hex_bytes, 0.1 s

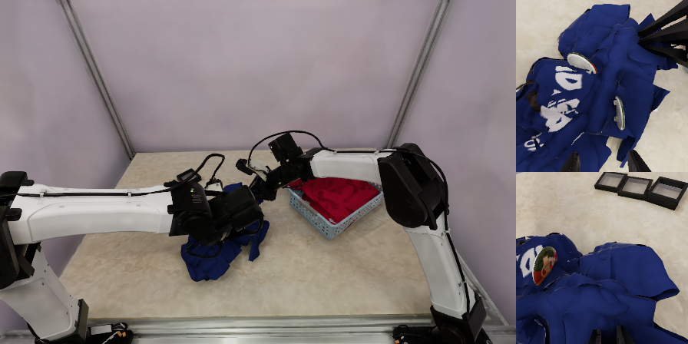R -41 552 545, -78 62 8, 18 9 98, 11. L -90 504 394, 3 75 66, 97 -17 15, 34. Camera 662, -1 65 76, 100 2 0

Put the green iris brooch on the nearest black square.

8008008007F7801808FFF7F980C806800800800A42
